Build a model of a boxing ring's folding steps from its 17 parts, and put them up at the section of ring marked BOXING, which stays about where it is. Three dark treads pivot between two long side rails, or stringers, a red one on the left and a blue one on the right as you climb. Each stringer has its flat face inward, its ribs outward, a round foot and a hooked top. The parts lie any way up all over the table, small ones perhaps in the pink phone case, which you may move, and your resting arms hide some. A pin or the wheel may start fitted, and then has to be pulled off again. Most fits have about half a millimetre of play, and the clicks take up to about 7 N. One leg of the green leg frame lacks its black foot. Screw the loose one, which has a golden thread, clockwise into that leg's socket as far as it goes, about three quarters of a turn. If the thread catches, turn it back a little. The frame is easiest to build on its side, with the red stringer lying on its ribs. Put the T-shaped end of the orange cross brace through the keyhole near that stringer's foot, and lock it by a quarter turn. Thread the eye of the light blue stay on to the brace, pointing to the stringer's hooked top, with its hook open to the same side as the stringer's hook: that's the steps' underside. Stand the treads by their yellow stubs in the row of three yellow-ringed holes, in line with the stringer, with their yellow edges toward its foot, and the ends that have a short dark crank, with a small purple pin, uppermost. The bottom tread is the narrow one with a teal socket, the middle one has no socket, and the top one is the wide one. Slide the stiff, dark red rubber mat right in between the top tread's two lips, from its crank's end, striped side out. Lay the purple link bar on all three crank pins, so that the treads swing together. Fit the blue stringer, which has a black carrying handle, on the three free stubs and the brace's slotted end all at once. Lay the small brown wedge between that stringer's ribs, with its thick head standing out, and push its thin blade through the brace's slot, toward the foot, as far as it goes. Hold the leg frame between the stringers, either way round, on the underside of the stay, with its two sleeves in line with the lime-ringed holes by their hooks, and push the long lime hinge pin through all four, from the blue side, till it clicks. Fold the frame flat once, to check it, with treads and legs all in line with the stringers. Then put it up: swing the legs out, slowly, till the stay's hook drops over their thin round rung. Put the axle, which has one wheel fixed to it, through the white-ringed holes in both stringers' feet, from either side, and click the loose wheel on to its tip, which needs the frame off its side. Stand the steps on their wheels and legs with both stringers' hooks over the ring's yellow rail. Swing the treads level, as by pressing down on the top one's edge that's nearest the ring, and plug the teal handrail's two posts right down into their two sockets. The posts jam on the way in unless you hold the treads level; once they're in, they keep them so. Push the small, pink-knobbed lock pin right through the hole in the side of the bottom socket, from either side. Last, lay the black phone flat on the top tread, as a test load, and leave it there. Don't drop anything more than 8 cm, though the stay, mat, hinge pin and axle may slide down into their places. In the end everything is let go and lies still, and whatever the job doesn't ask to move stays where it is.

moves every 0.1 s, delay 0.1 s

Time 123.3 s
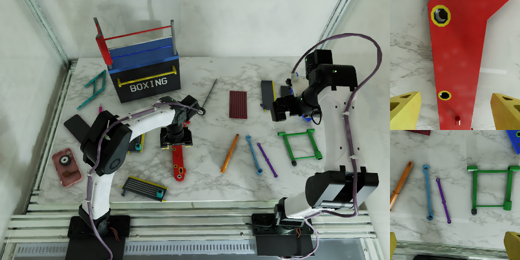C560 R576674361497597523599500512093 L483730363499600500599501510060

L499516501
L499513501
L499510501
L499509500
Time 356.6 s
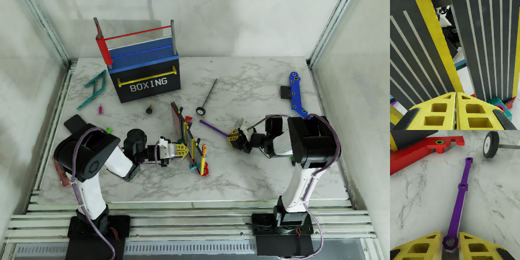C560 R534733375417542537541500591012 L495713350598514514510528404000

R502504493
R501503495
R501502497
R500502498
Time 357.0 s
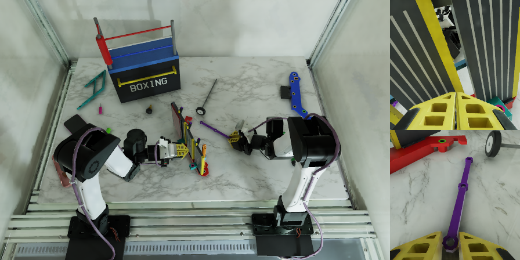C560 R534734373416541537540500592012 L495713350598514514510528404000

R500501498
hold
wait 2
R500501499499500500535
R500501499499500500535
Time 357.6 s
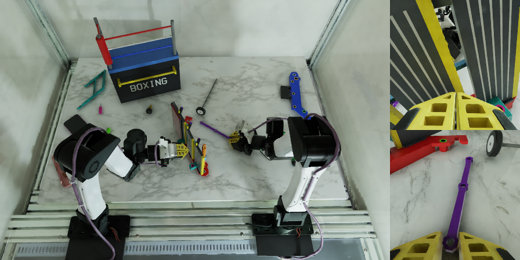C560 R534734373416541536540500592012 L495713350598514514510528404000

R500500500499501500526
R500497503
R500497504
R500497504
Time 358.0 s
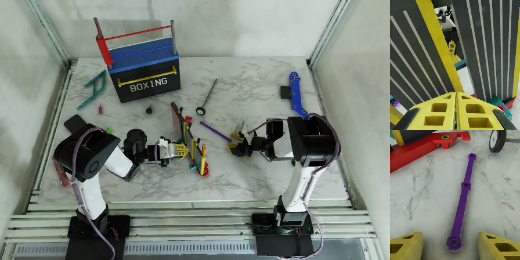C560 R534735372416541536540502592046 L495713350598514514510528404000

R500497504
R500497503
R500497503
R500497503
R501497503
R501497503
R501497503
R500497503
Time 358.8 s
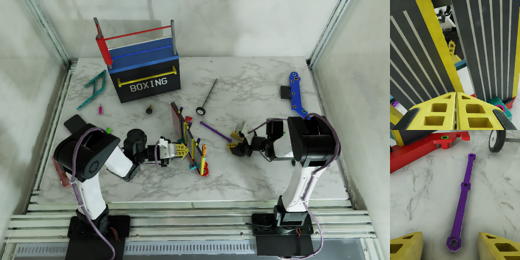C560 R534735372416541536540502592046 L495713350598514514510528404000

R500498503
R500498503
R501497503
R500498503
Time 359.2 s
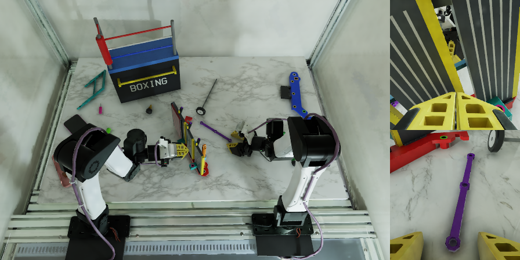C560 R534735372417542536541502591046 L495713350598514514510528404000

R500498502
R499497501
R500498501
R499498501
R499498501
R499498501
R499498501
R499498501
R499498501
R500498501
R500498501 L490501497
R499498500 L481501494
R501490499 L482501494
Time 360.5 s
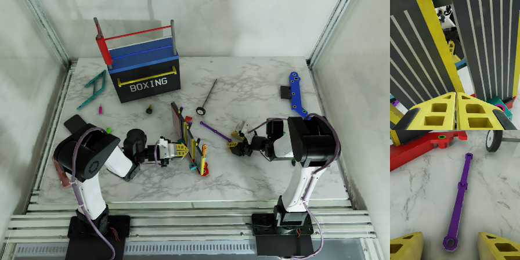C560 R534735373417542537541502591046 L494713350598515515511528405000

R504481498 L490500493
R503478497496501494486 L498499492500504499500
R502481496490502488486 L499500491500504500500
R500491494483505480492 L499500492500504500500
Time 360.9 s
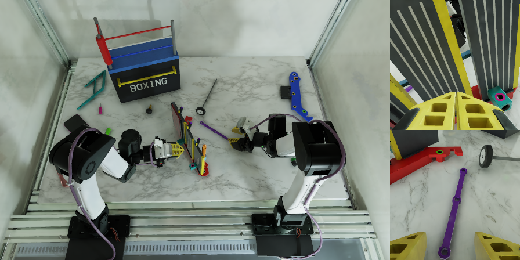C560 R535726375418541540542496591037 L491713351597515518513528405000

R499501490477507474500 L499500492500504500500
R500509485471510469500 L499502493499503500500
R504512484468512465500 L499504495
R508511483467514461500 L499503497
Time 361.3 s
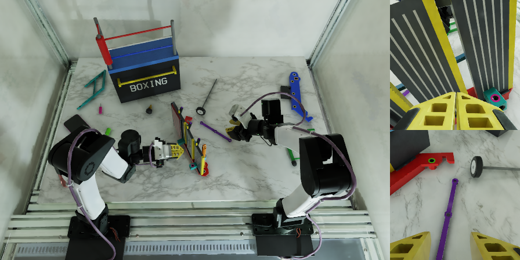C560 R531717378430560539544495589033 L491713349598514515510529405000

R511509481466516459500 L499502499
R515511479467517460500
R520518476467517460500
R525528473472513469500
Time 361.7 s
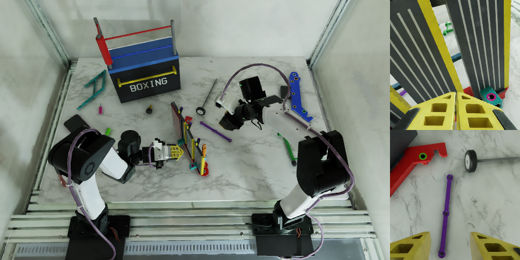C560 R527709381455583532552495585033 L491713348598514514509529405000

R526528472478510477500
R525526474483507484500
R518521481487505489500
R513518486490503491500
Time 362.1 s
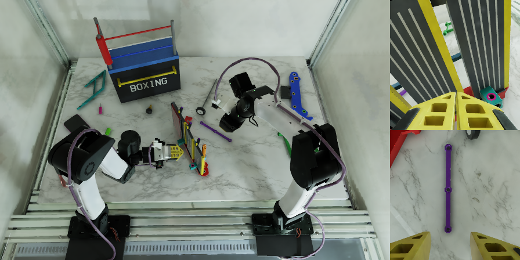C560 R530711377472593523558497582033 L491713348598514514510529405000

R510516488491502493500
R508513490492501494500
R505507492495501496500
R502502496498500498500
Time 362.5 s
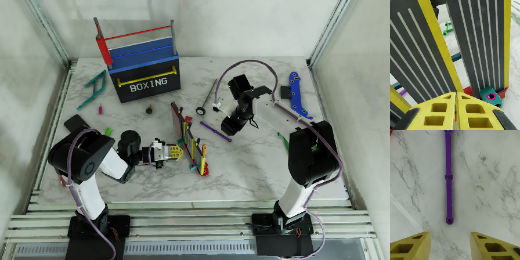C560 R533715375478596517559499580033 L491713348598514514510529405000

R500500498
hold
hold
hold
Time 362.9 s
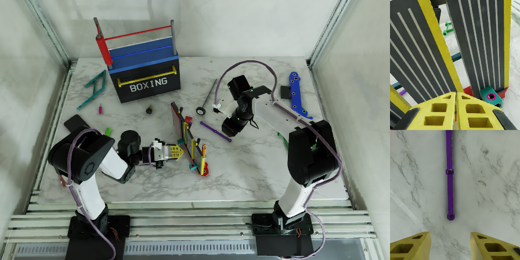C560 R533715374480597516560499580033 L491713348598514514510529405000

R496514503
R494527505
R494531504
R494535504
R494532506
R495523507
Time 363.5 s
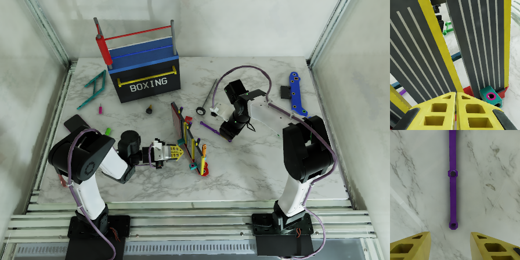C560 R532723374480597513559501581033 L491713348598514514510528405000

R495523507
R496522506
R497521504
R497521502
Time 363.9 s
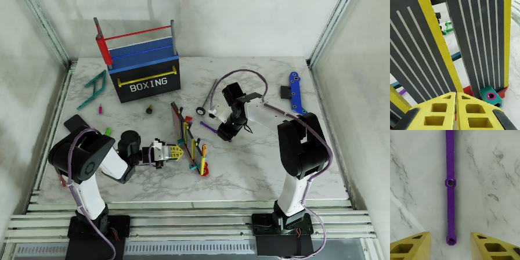C560 R530727376480597514559500581033 L491713348598514514510528405000

R498519502
R498518503
R498518502
R498518502
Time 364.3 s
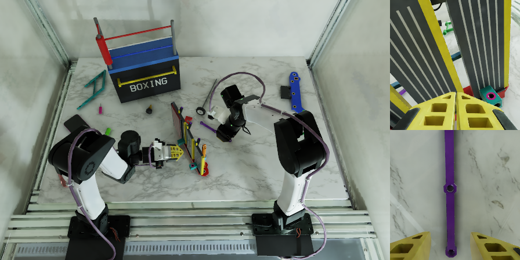C560 R529730377480597515559500581033 L491713348598515514510528405000

R498519501
R499517500
R500514500
R501511500
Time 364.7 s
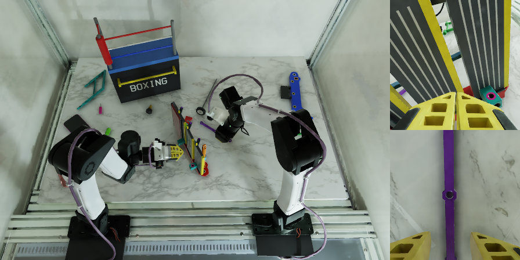C560 R529733377480597515559500581033 L491713348598515514510528405000

R501510500
R501510499
R501511499
R501509499
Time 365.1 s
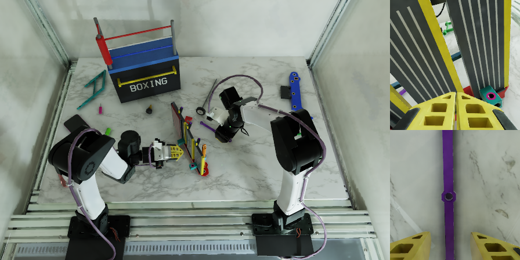C560 R529734377479597515559500581033 L491713348598514514510528405000

R501505500
hold
hold
hold
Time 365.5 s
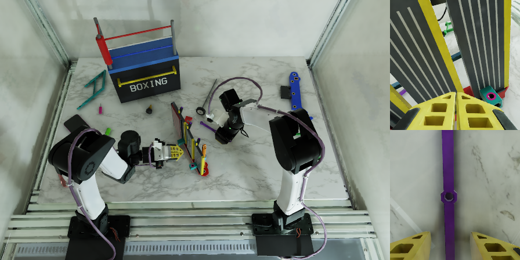C560 R529736377479597515559500581033 L491713348598514514510529405000

hold
R500500500500500500468
R500500500500500500468
R501500499499500500487
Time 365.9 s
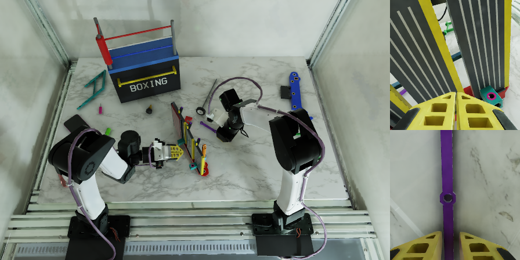C560 R529736378479597516559499581010 L491713348598514514510529405000

R501500498499500500494
R501500498499500500494
R501500498499500500494
R501500498
R500500498
R500500498
R500500498
R501500498
R500500498
R500500498
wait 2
R500488499 L497488507489494496540
R500477499 L493476514479489493540
R499457498 L489465519470484489540
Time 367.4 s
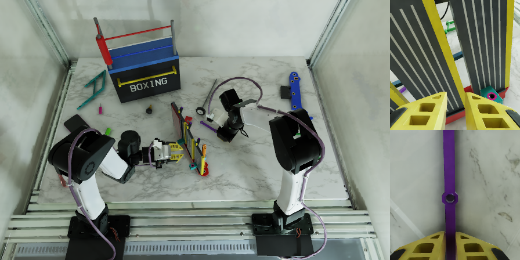C560 R529736378479597516559499581007 L490713349598514516512524404027

R497438497 L487457520466482486540
R483420495503504503494 L486461517463483485540
R470412488504507504494 L485468515460484484526
R461416479502512502494 L485474513461486485510
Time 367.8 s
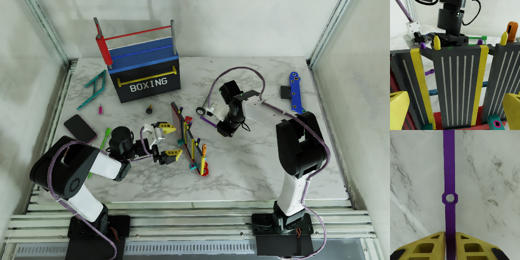C560 R526722377479597515560500580007 L487699355596506529529498404085

R461424475500516500494 L486477511463487485500
R464431474499523498494 L491486507473491489500
R468435474499529497494 L495494504481494493500
R476450477500529497494 L497501503488497497500
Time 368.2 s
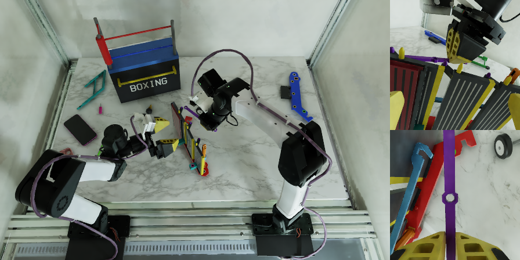C560 R512702371477596518566502575007 L483692358592503538537470412091

R484469481499528496494 L498501501492498499500
R492484484498527495494 L499499500495499499500
R491485487499525496494 L499498500496499499500
R493491493501519497494 L499497500
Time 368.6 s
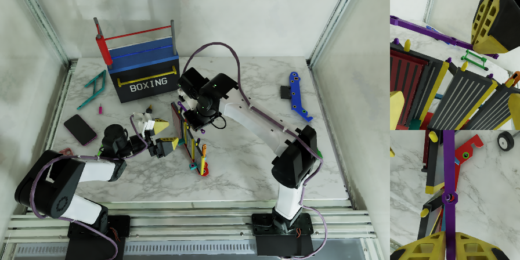C560 R501688362484596521583502556007 L483693359592505540538461416091

R497497498502514499494 L499497500
R501506503503510499494
R501510504503508498494
R501508504503505498494
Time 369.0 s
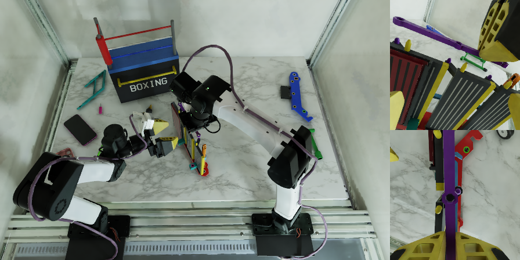C560 R500689359488597521589502545007 L482692359592505540538459417091

R497500506505503501494
R495496508506502501494
R495495508506502501494
R495494509506501502494
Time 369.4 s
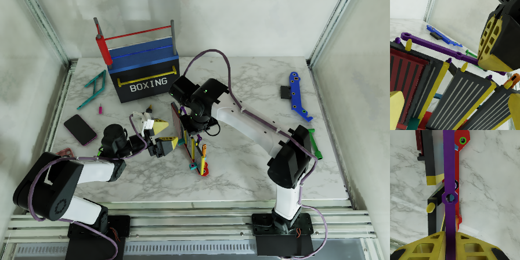C560 R500691358490598519591501542007 L482692359591505540539459417091

R495494509506501502494
R496494508506501502494
R497495506504500501494
R498496503
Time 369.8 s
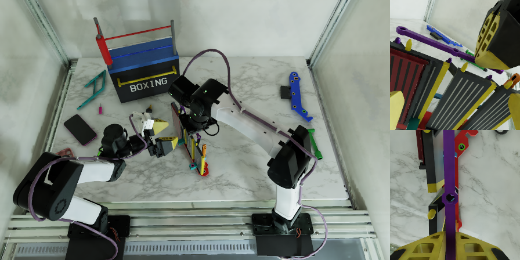C560 R500691359490597522591500542007 L482692359591505540539459417091

R499496501
R499497501
R499497500
R499497500
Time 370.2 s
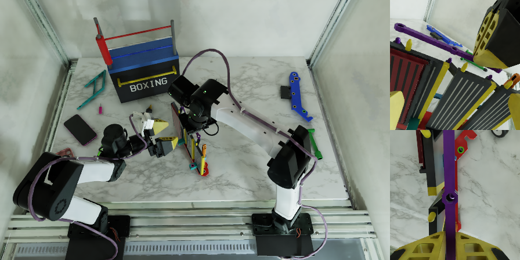C560 R499691360490597524591499542007 L482692359591505540539459417091

R499497500
R499497500
R499497500
R499497500
R499497500
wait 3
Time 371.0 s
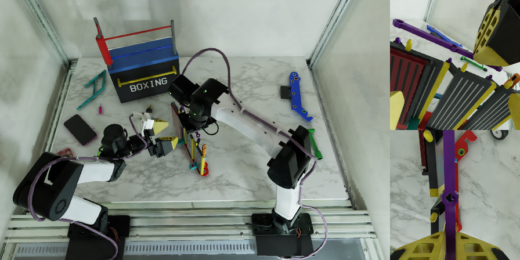C560 R499690360489596525591500542007 L482692359591505540539459417091

hold
R502503499500500499494
R502506499500499497494
R503509499501499496494
R504510499501499496494
R504510500500499496494
R505510500500500496494
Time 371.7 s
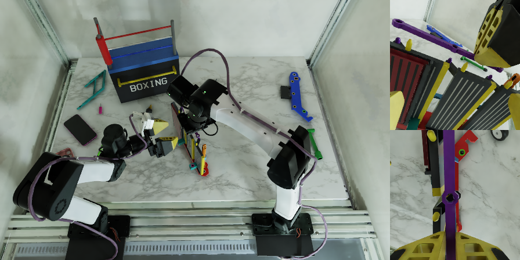C560 R499690360490596526591499542007 L482692359591505540539459417091

R505510500500500497494
R504510500499500497494
R504510499499500497494
R503507500
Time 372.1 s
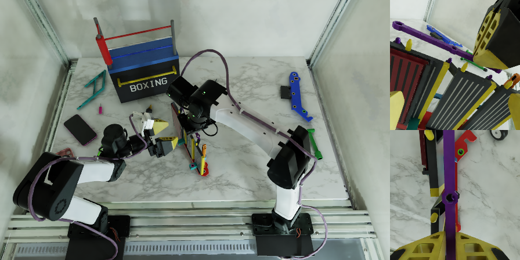C560 R499691360491596526591498542007 L482692359591505540539459417091

R503506500
R501504500
R501503500
hold
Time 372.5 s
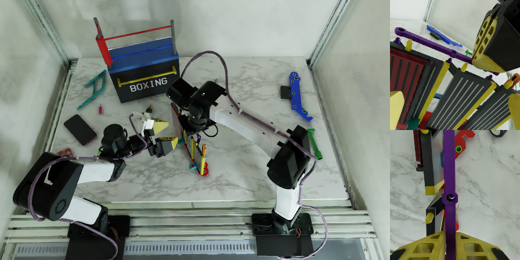C560 R500692360492596525591496542007 L482692359591505540539459417091

hold
R500503500
R500505500
R500505500
R500504501
R499503501
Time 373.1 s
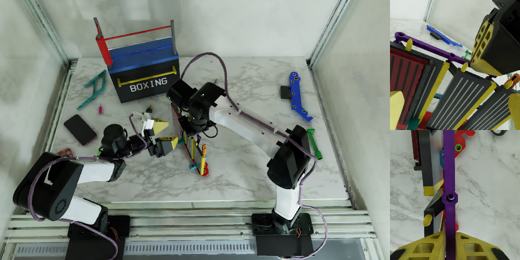C560 R500693360493596525590496542007 L482692359591505540539459417091

R500503500
R500505500
R501507500
R500505500
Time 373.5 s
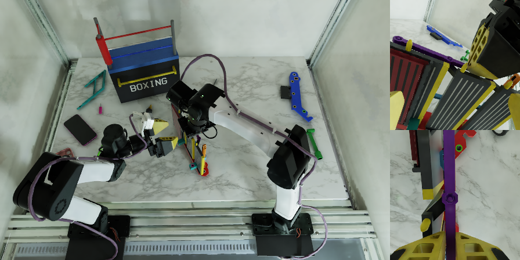C560 R500695360492596526590496542007 L482692359591505540539459417091

R502504498
R502504497
R503504496
R503504496
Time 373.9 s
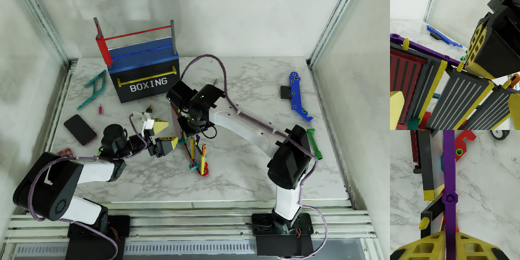C560 R499695361492596527590496542007 L482692359591505540539460417091

R503504496
R503504496
R502504497
R502504497
R501504497
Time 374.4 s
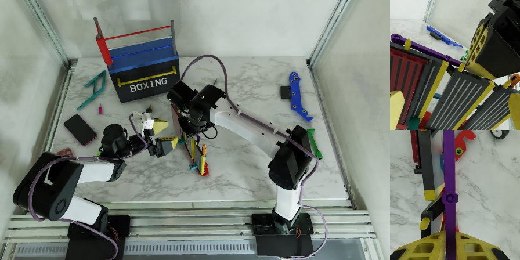C560 R499695361492596527590496542007 L482692359591505540539460417091

R501504497
R501504497
R501504498
R501504498
R501504497
R501504498
R501504498
R501504497
R501502499499500499514
R501500500500500500500
hold
R498495503501500502493
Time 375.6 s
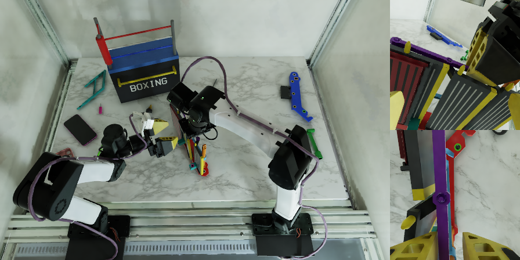C560 R500697360493596526590495542019 L482692359591505540539460417091

R497493504501500502492
R497492504501500502495
R496492503
R496492503
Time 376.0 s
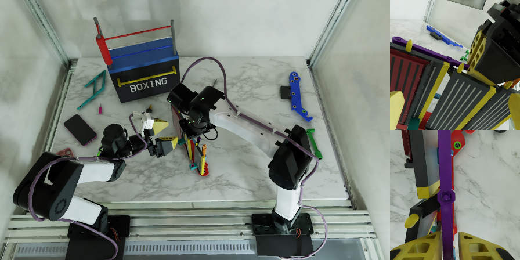C560 R501697360493596526590495543012 L482692359591505540539460417091

R496492503
R496492503
R496493503
R497496502
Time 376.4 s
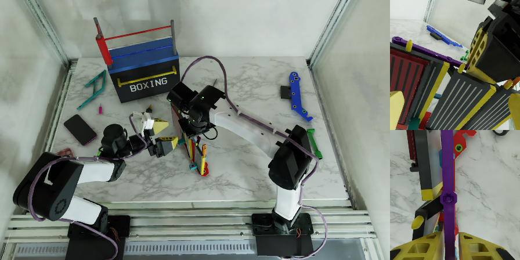C560 R500696360492596526590496543012 L482692359591505540539460417091

hold
hold
hold
hold
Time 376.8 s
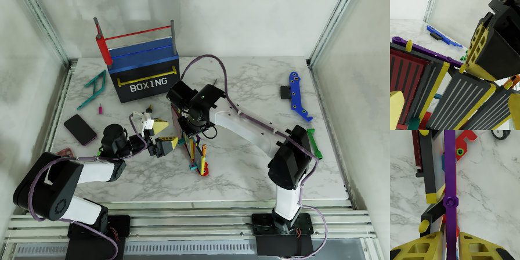C560 R499695361491596527590496543012 L482692359591505540539460417091

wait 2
R501496500
R501492500
R501488499
R501486499
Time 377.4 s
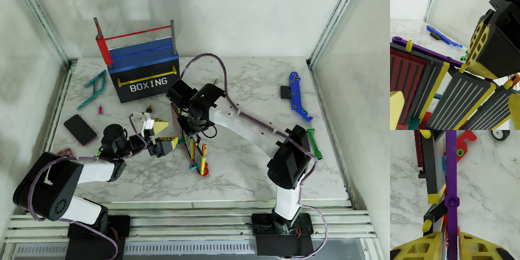C560 R499693361491596527590497543012 L482692359591505540539460417091

R502479498
R503473498
R510468501500502499540
R518466503500503499540
